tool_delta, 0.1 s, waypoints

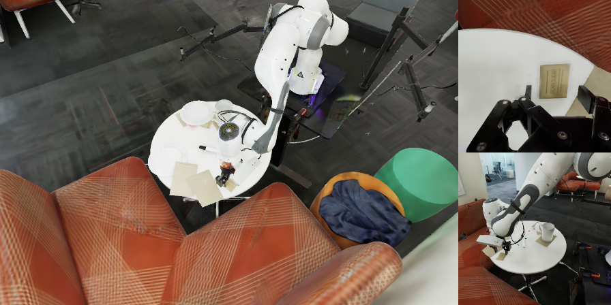R -5 988 524, 0 100 0, -67 1 -74, 67. Camera 1027, -1 83 56, 100 1 0

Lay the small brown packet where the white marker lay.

R501502522499500500499
